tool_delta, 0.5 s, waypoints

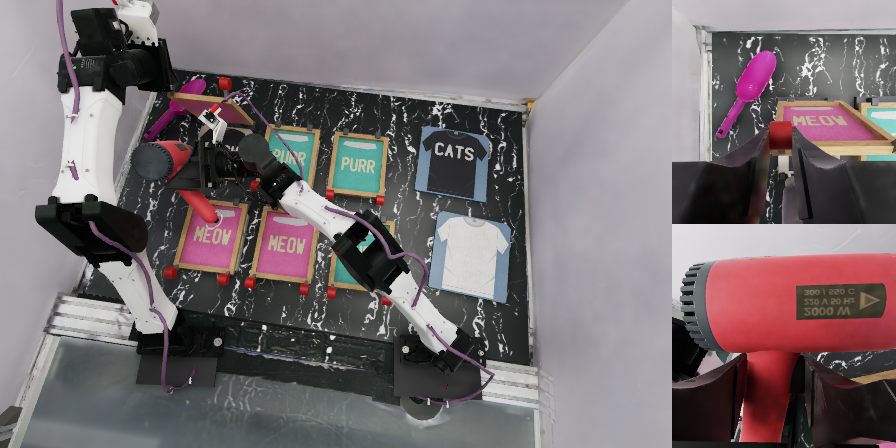R -325 644 297, -99 -10 -4, -11 86 49, 54. L -369 624 542, 9 65 76, 99 0 -12, 20. Camera 856, 1 95 30, 100 -1 0

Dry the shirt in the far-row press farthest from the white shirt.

R500497499500500500481 L500500500500500500497
